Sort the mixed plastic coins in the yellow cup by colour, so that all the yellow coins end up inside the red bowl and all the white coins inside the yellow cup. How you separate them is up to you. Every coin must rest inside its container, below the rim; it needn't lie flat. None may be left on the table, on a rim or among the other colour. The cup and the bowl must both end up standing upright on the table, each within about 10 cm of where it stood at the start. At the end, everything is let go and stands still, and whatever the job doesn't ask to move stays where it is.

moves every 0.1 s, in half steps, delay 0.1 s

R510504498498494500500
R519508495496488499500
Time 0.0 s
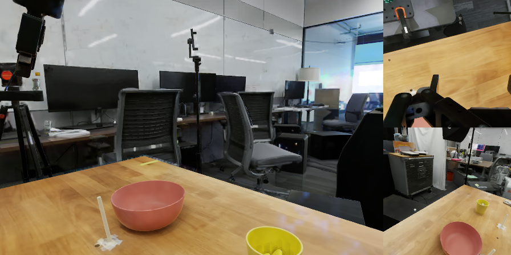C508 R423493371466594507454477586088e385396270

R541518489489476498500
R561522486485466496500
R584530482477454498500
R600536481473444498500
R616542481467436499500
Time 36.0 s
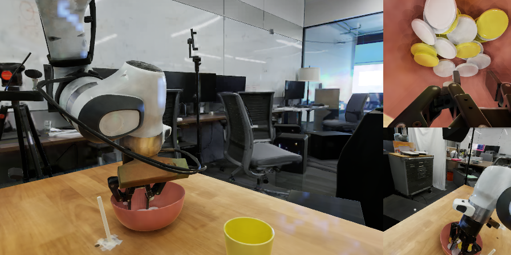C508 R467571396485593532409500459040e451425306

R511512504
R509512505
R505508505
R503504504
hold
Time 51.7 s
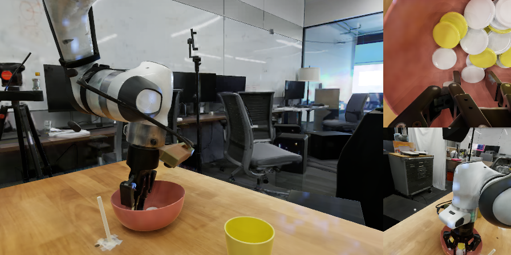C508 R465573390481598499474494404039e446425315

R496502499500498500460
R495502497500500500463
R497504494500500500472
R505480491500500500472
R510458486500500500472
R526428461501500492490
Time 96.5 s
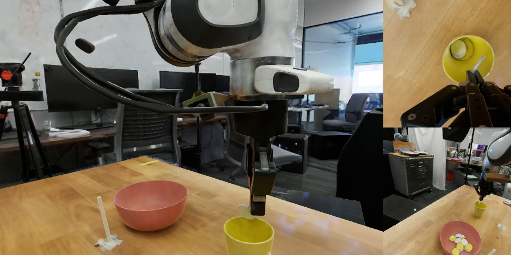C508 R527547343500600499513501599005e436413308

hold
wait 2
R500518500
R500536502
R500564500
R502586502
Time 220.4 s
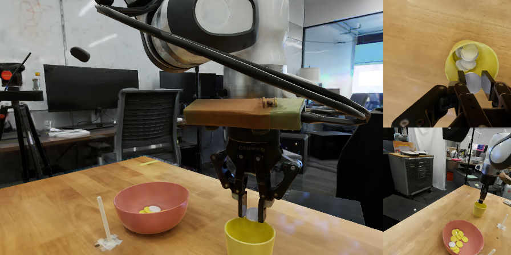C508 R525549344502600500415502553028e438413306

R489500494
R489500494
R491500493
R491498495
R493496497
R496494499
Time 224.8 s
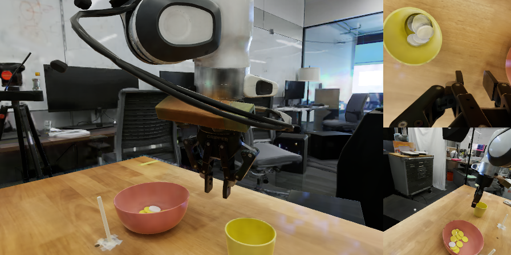C508 R509548368498598519414489550034e434410306

R387528622531494503505
R394528621531496503505
R410526604527496502500
R424526590523496502500
R447520561516496501500
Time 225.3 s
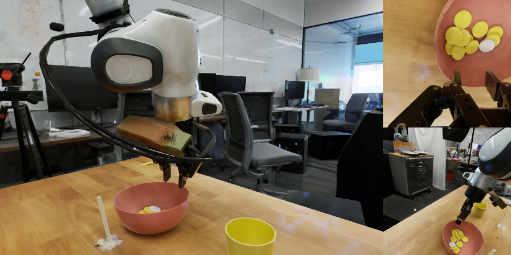C508 R488553393495592538413477545039e433412310

R465514544512496500500
R484508523506498501500
R496502511
R503498504
R502498502
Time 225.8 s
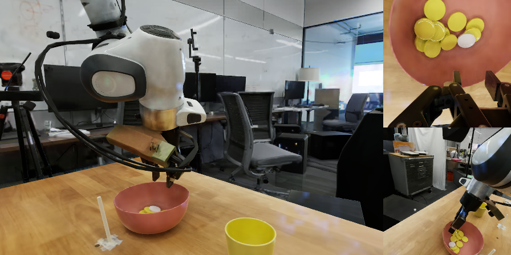C508 R484555398494591542413475543039e435414312

hold
hold
hold
hold
hold
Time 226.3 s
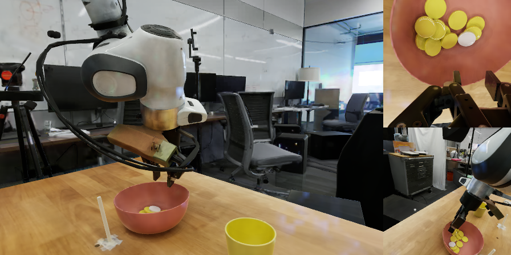C508 R484554398494590542413474542039e436415312

R492524499500488500500
R486542500500478500500
R486544502500478500500
R488548504500478500500
R491542506500478500500
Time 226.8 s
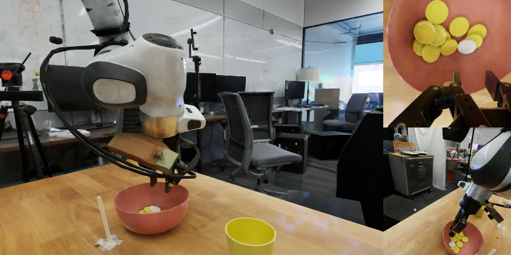C508 R481561398490590542409475533039e439417313

R491538506500480500500
R492532503500482500500
R492526503500484500500
R496518501500488500500
R496514503498490500500
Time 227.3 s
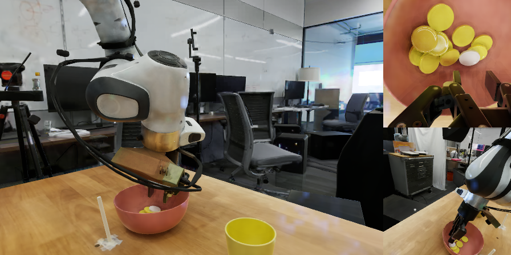C508 R480566399487590542407475525039e442421314

R499514504498494500500
R497516507
R497518507
R499516504
R500512502
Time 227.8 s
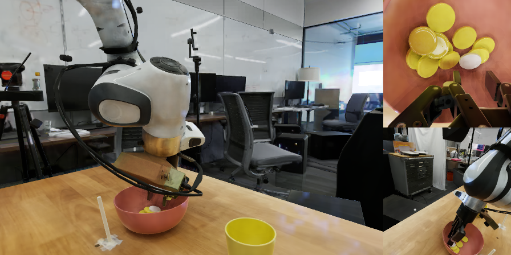C508 R479568400486590542407474524039e444423315

R502506502
hold
hold
hold
hold
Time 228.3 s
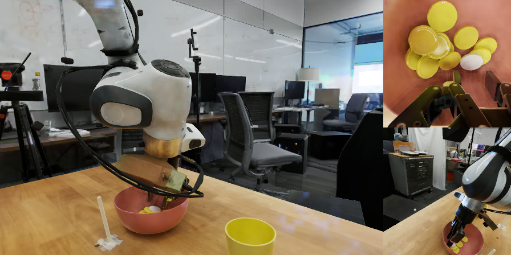C508 R479569400486590541406475522039e444423315

hold
hold
hold
R497506494
R495510493
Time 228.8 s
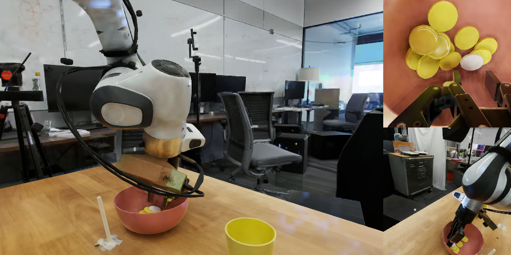C508 R479569400486590541406475523039e445424315

R494514489
R492516487
R492512489
R492506491
R492506491
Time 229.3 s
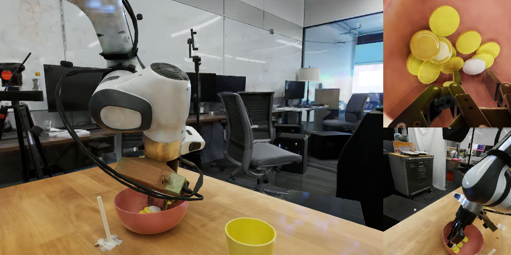C508 R479570400486590540406475524039e445424316

R492506491
R492506491
R492506491
R492506491
R492506491
R492506491
R492506491
R492506491
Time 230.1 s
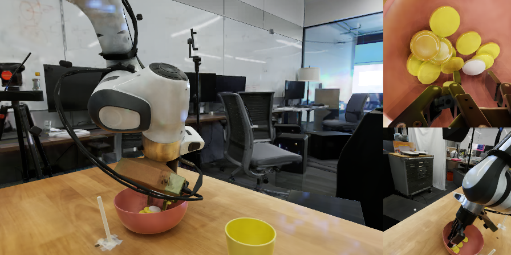C508 R479570399486590541406475523039e445424315

R493506493
R493506493
R493506493
R492504491500500502495
R494504489500500502495
R492504489500500502495
R490506489
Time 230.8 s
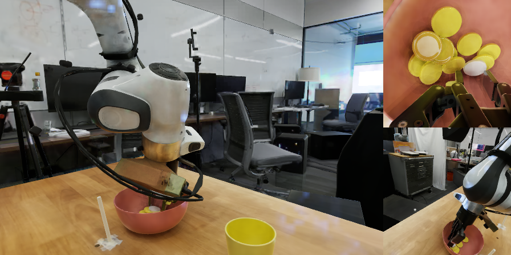C508 R479570399487590541406475523034e445424315

R490506491
R490506491
R490506491
R490506491
R491506493
R491506493
R491506493
R491506493
R490506488498498502507
R487506484498498502507
R486506478498498502506
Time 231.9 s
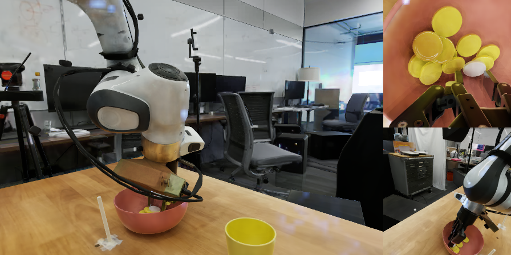C508 R479570399486590541406475523040e446424315

R489506469
R488506465
R486506462
R486506466
R487506470
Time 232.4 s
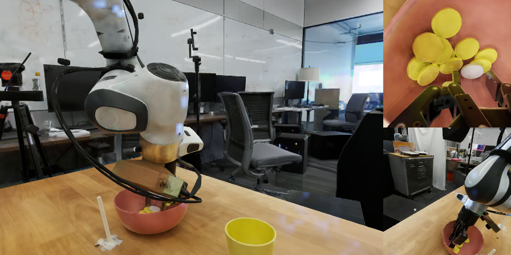C508 R478570397486590542406475522040e446424313

R491496471
R493484473
R501474480
R504464487
R505464491
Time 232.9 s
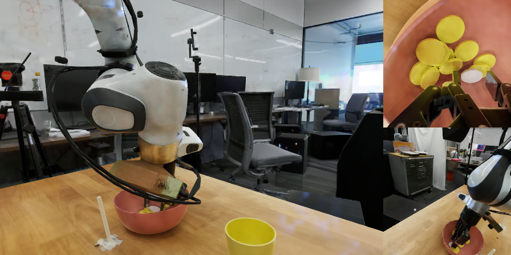C508 R478570395487590541406475523040e446423313

R503466495
R500468498
R496472499
R496472499
R496474499
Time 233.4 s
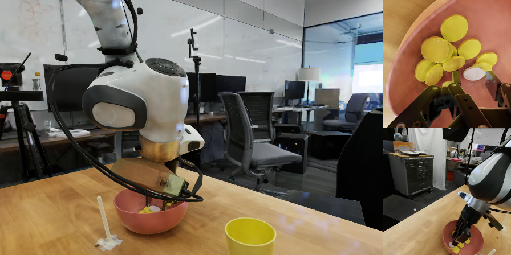C508 R479569395487590541406476523040e445422312

R496476499
R496482499
R496490499
R496500499
R498504498
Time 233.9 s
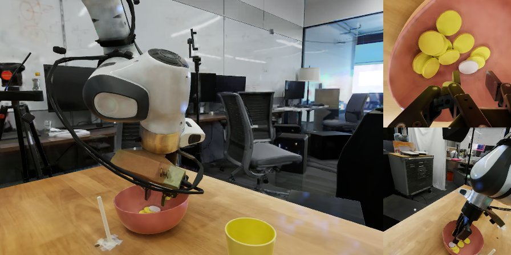C508 R479565395485590541406475523040e442419311

R500506500
R502506502
R504504501
R503504504
R503504504
R503504504
R503504504
R503504504
R503504504
R503504504
R505502503
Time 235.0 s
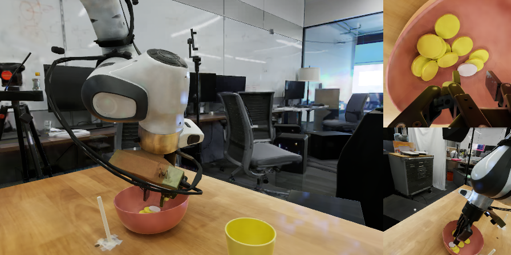C508 R478566394485590540406474523040e442419312

R505502505
R505500503
R503500504
hold
hold
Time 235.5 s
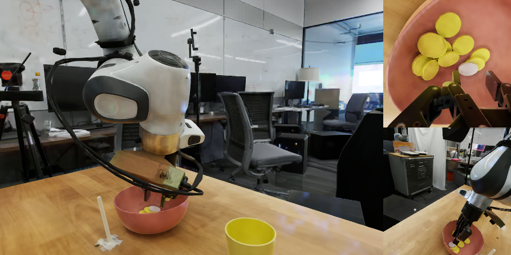C508 R479566395485590540406474523040e442420312

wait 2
R501508508494500501500
R500514514488500504500
R501520518485502505500
R497520521485502507500
R496514515489502506500
R496514511493502505500
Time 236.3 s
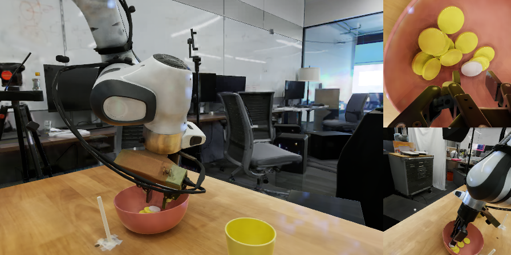C508 R479568397485593535406475524040e442422316

R495514505497502505500
R494516503
R494518503
R497514505
R497508505
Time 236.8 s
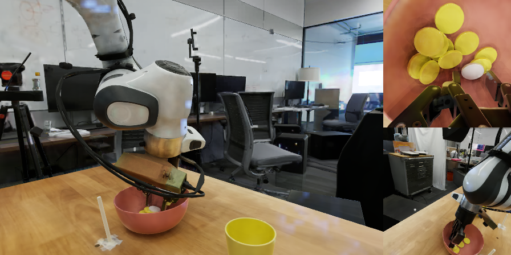C508 R479571398484593534406474525040e443424318

R499504504
R496502503
R496502501
R496502501
R496502501
R496502501
hold
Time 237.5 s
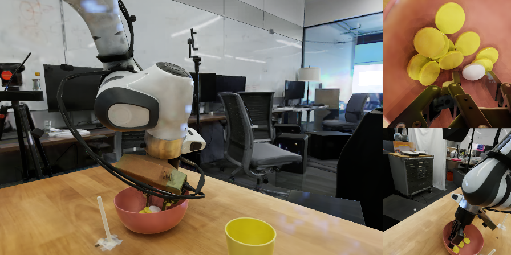C508 R479571398484593534406475525040e443424318

hold
R496502499
R496502499
R496502499
R496502499498500502460
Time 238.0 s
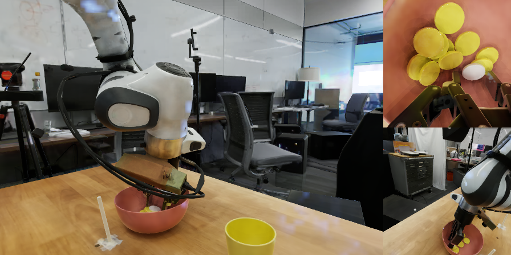C508 R479571399484593533407475525039e442424319

R496502499498500502460
R496502499500500502462
R498500498500500500472
R505476491500500500472
R510452484498500498472
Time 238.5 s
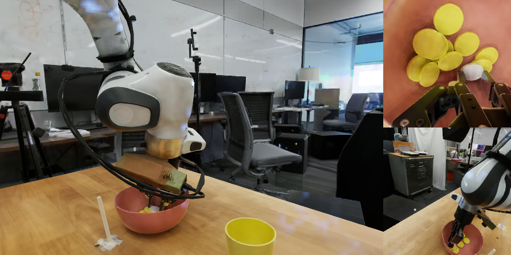C508 R479571398483593533407474525028e440423319

R521426478482502491490
R530402475466504481490
R533388476455504475490
R530384483453504471490
R524400486461504474490
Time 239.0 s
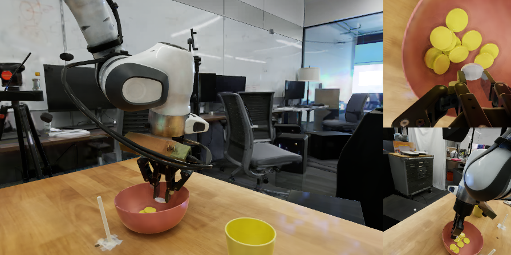C508 R483560395491599514405488530028e433418321

R524422484468504479490
R519452483482504487490
R517474483488504492490
R513486484495502495490
R510488486
